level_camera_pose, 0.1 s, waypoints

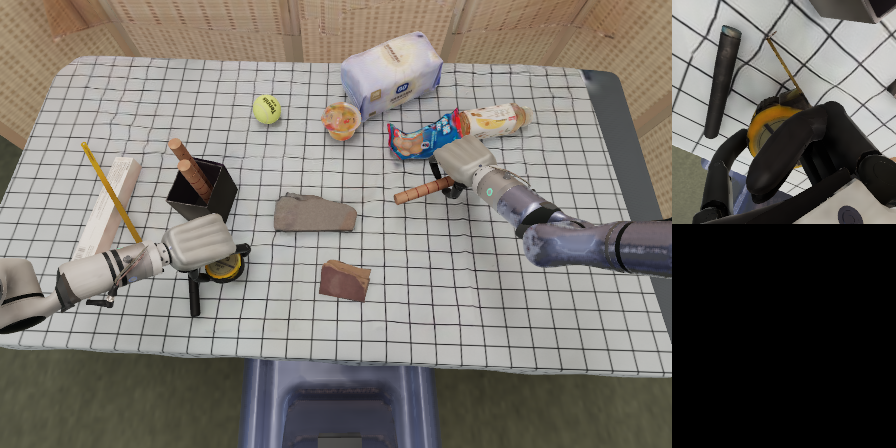R 217 665 347, -22 97 -8, -34 0 94, 22, tips -7 93 116, -20 114 142, -22 77 84, -37 81 73, -51 82 59. L -223 679 178, 14 97 -22, 82 0 57, 72, tips -1 77 137, 14 142 149, 16 79 82, 31 83 70, 47 86 60. Camera 739, -1 93 36, 100 1 0
R554666337478597492466500594022t500500500i500500500m500500500r500500500l500500500 L444670295514597478582500557072t500500500i500500500m500500500r500500500l500500500

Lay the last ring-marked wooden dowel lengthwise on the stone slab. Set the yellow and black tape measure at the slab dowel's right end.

R546665336477597492469500595000i500499500 L444670295514597479582500557027
